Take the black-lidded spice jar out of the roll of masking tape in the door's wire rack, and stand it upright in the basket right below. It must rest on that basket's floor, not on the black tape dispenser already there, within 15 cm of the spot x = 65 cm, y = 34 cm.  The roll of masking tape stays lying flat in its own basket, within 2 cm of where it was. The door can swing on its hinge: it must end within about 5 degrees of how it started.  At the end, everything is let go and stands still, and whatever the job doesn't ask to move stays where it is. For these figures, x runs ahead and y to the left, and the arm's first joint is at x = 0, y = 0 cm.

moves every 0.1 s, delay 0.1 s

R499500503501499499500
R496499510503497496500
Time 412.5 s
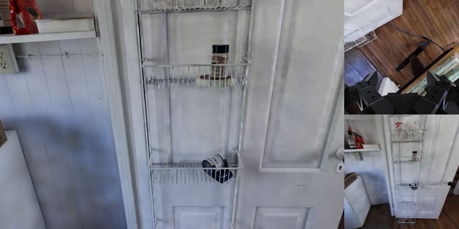C521 R617526353498600498588501452085

R489498522506493492500
R479496536510489488500
R465494551515485484500
R447490562520482481500
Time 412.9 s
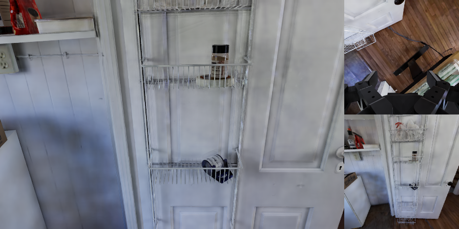C521 R615526357504600503590498456085

R425486568526480480500
R402482568531480481500
R380478561535479485500
R401482543528484490500
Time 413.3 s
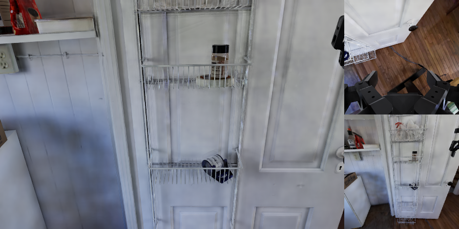C521 R600523373518595524595490470085

R388480530530485494500
R379479516530485497500
R367477503532485500500
R394482497525488501500
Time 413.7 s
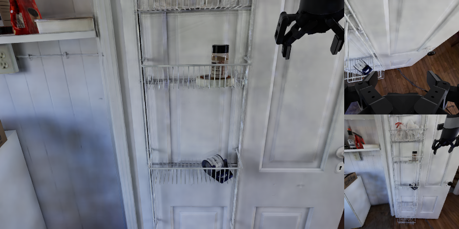C521 R572517383519584550598489481085

R395482486524489503500
R404484478521490505500
R412486475519492506500
R430489476515493505500
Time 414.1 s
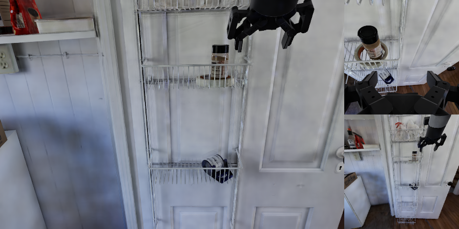C521 R546513380512572569599495489085

R453494482510496504500
R472497488506497503500
R485499494503499501500
R493501497
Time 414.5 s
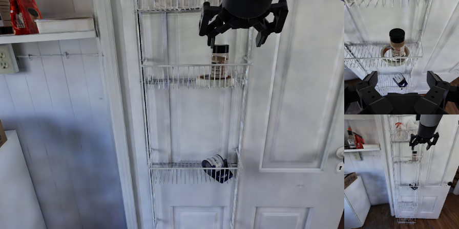C521 R533510376506565576600499493085

R497501499
R498502499
R499501500
hold
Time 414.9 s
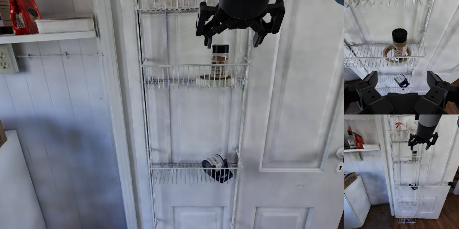C521 R531510375506564577600500493085

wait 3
R501502506502500500500
R501503512505499500500
R501504518508499500500
R501505521510499500500
R502505523511499499500
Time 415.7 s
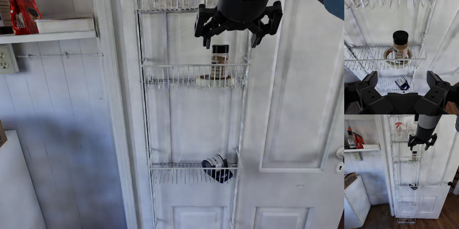C521 R531510377505562578600500493085

R502505518508500499500
R502505519508500499500
R502505520509500499500
R502506522510499499500
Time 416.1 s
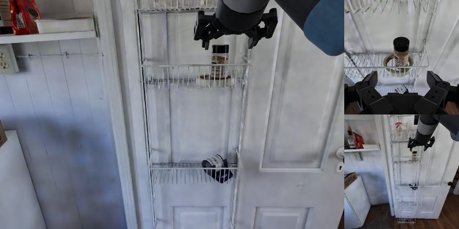C521 R531511383505555583600500494085

R502506523511499499500
R502506524511499499500
R502505519508499499500
R503506519508500499500
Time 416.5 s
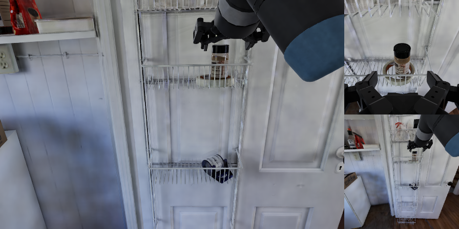C521 R531512388504547588600500495085

R503506519509500499500
R503506521510500499500
R502506522511499500500
R502507523511499500500
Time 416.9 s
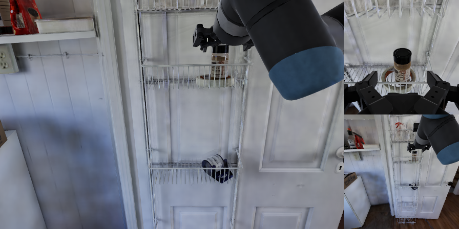C521 R531513393504541591600500495085

R502506518508499500500
R502506519509500499492
R502505520509500499492
R502505522510500499492
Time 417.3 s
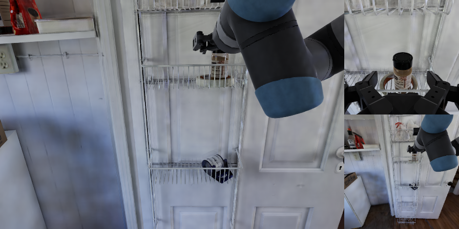C521 R531515398504533594600500496085

R502505523511499499490
R502505524511499499500
R502504519509499500500
R502505519506500500500
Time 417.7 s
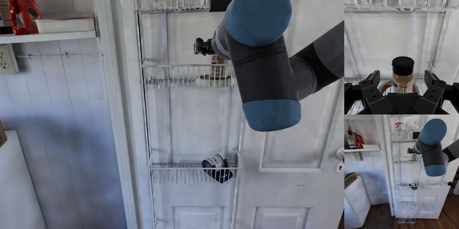C521 R532516403503525597600500496076

R502505519503500500500
R502505518502500500493
R501504518501500500493
R501503514501500500487
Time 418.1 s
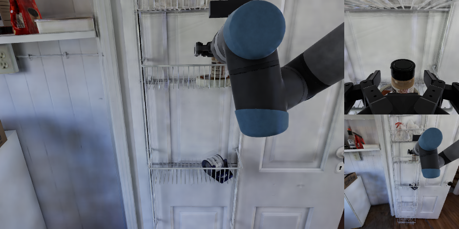C521 R532517407503521598600500497075

R501502511500500500487
R501502508500500500485
R501501505500500500486
R501501504500500500460
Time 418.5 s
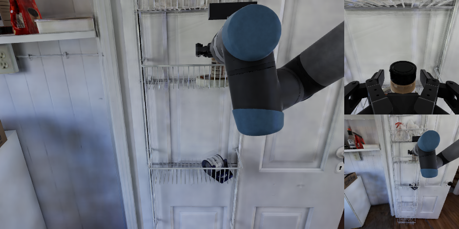C521 R532518410503521598600500497063

R501500503500500500460
R501500502500500500460
R501499501500500500460
R500497500500500500460
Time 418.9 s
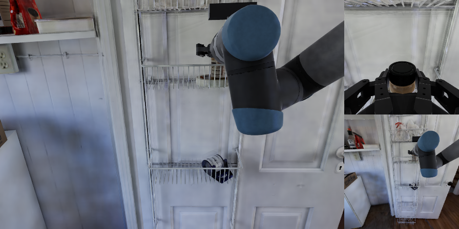C521 R532518411503521598600500497041

R500495500500500500460
R500489500500500500460
R500483499
R500478499
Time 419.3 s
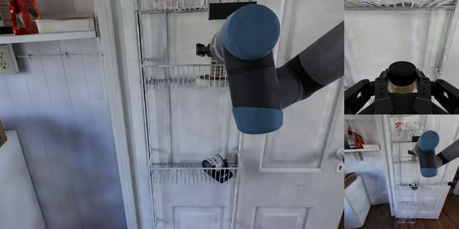C521 R532517411503521598600500497041

R500474499
R500472497
R501471495
R501471494
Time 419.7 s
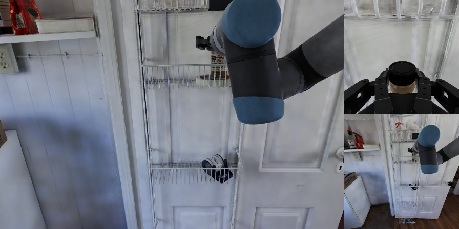C521 R532513411503521598600500497041

R500471493
R500471492
R500475493
R500476493
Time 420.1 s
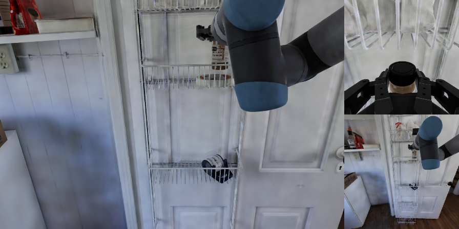C521 R532507410503521598600500497041

R500476493
R500480494
R500484495
R500488496
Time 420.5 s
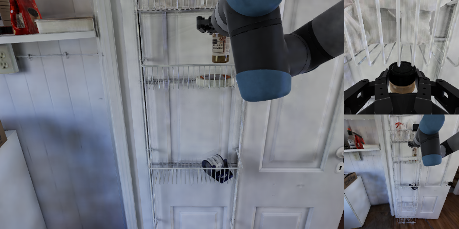C521 R532503409503521598600499497041

R500491496
R500494497
R500496498
hold
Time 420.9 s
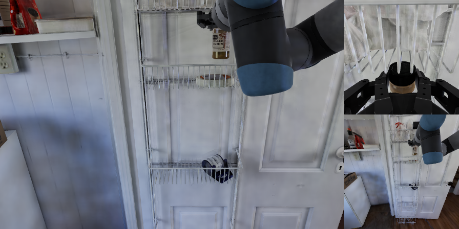C521 R532501408503521598600500497041

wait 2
R500502500
R500502500
R500502500
R500502501
R500502501
R500502501
R500503500
R500502494
R499502488
R499501483
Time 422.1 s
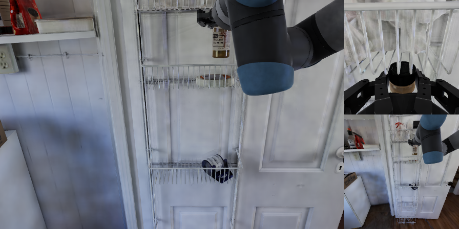C521 R532500408503521598600500497041

R499499479
R500497482
R500496480
R500496479
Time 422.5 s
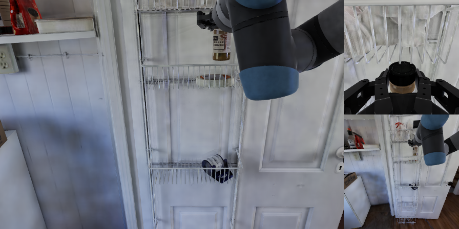C521 R532501404503521598600500497041

R500496477
R500496476
R500496481
R500496480
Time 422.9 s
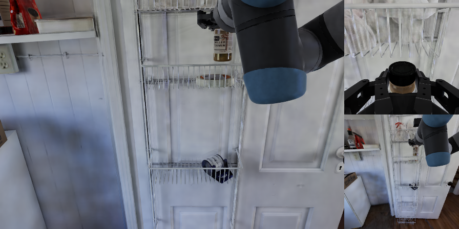C521 R532501399503521598600500497041

R499497480
R499498479
R499499479
R499503480
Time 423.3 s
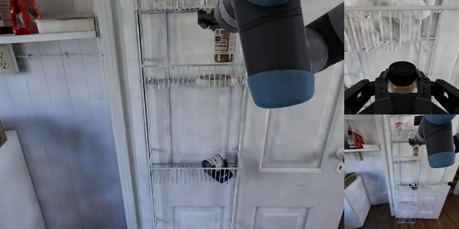C521 R531501394503521598600500497041

R498507481
R498511484
R498515487
R497518491
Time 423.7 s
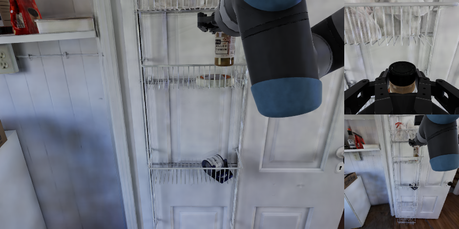C521 R531503390503521598600500497041

R496521495
R495523497
R494524498
R493524499
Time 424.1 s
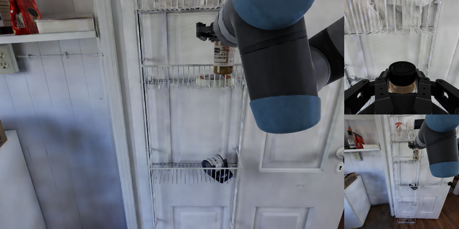C521 R530507389503521598600500497041

R493524499
R494520500
R494521500
R494521500
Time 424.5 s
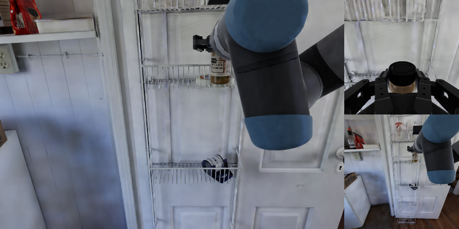C521 R528513388503521598600500497041

R493522500
R493523499
R493524499
R493524499
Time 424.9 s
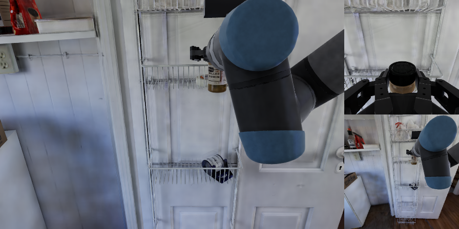C521 R527518389503521598600500497041

R494520500
R494520500
R494521500
R493522500
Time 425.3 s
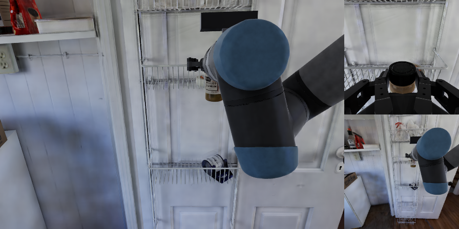C521 R525523389503521598600500497041

R493522500
R492523500
R492523500
R493519500
